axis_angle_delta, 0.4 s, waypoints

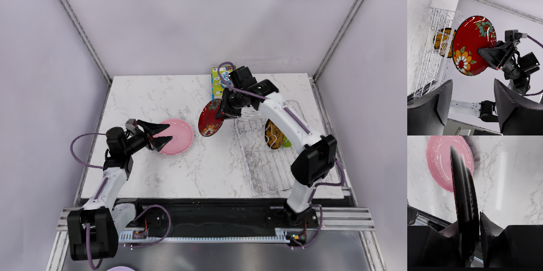R 347 -28 224, 36 47 -80, 1 -86 -51, 14. L 282 174 214, 68 -71 -19, 31 5 95, 56. Camera -159 11 955, 49 3 -87, 0 -100 -3

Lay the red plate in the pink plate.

right position: 0.8 4.2 1.8; rotation: 0.94 -0.28 0.20 10.9; gripper: 0.0
left position: 0.0 0.0 0.0; rotation: 0.13 -0.99 -0.06 0.1; gripper: 5.6
